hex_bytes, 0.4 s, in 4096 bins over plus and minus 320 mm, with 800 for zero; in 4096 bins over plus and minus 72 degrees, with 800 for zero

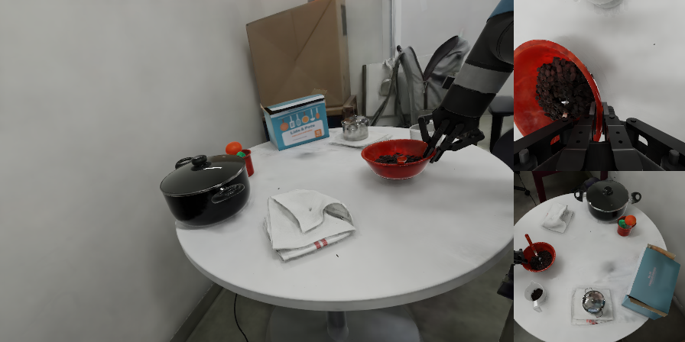R 355 284 548, -33 92 21, 78 39 -50, 6. Camera 361, -9 40 91, 98 22 0

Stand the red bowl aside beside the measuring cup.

7BC8677C580C801800FEF
